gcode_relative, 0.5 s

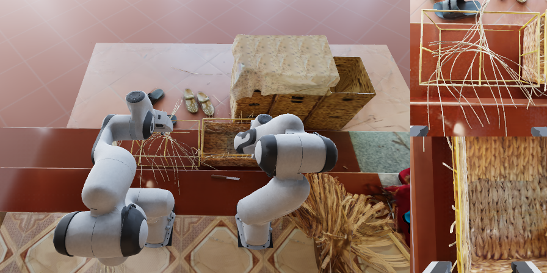R 366 -260 245, 2 1 -100, 100 -5 2, 47. L 329 250 447, 1 -2 -100, 1 -100 2, 78. Camera -181 -9 1385, 47 1 -88, 1 -100 -1

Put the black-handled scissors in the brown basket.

T1 G91 G1 X25.5 Y-57.4 Z-4.0 A-0.1 B-0.2 C-1.5 S47.9
